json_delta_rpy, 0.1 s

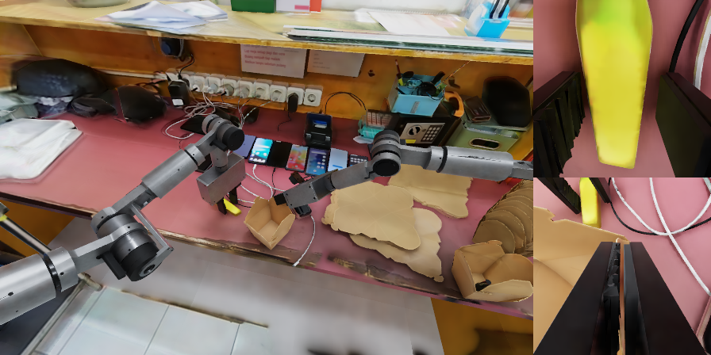R 593 -44 100, 28 66 -70, 68 -65 -33, 3. L 636 120 17, 0 -1 -100, 79 -61 0, 41. Base. Head 0 45. Camera 172 -1 610, 70 0 -71, 0 -100 1

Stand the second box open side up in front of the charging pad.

{"right": {"position": {"x": 0.6, "y": 0.0, "z": 0.0}, "rotation": {"roll": 0.0, "pitch": -0.2, "yaw": 0.1}, "grip": 0.37}, "left": {"position": {"x": 1.9, "y": 1.7, "z": 0.3}, "rotation": {"roll": 0.2, "pitch": -0.3, "yaw": 0.1}, "grip": 0.23}}
